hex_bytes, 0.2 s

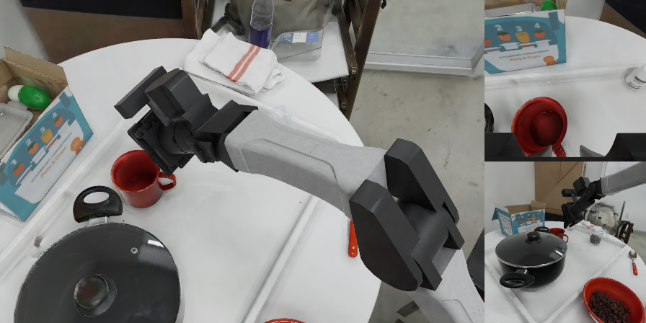R -137 659 418, -60 68 42, 57 0 82, 36. Camera 776, 0 85 53, 100 0 0

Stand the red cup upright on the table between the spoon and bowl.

7F17ED84C8077D88057F2
